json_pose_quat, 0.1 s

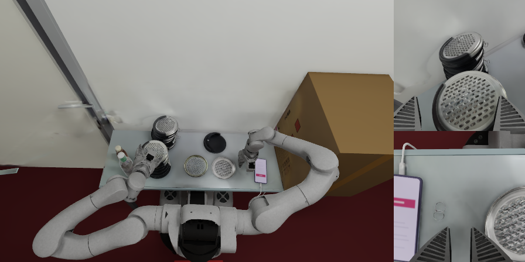R 390 -268 46, 3 -3 -100, -2 100 -3, 31. L 368 264 221, 78 1 -62, -30 -87 -38, 119. Camera -152 25 1295, 53 0 -85, 4 -100 3
{"right": {"position": [0.390, -0.268, 0.046], "rotation": [0.014, -0.011, 1.000, -0.014], "gripper": 0.031}, "left": {"position": [0.368, 0.264, 0.221], "rotation": [0.112, -0.872, 0.225, -0.420], "gripper": 0.119}}

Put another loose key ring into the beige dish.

{"right": {"position": [0.363, -0.298, 0.035], "rotation": [0.005, -0.015, 1.000, -0.004], "gripper": 0.032}}
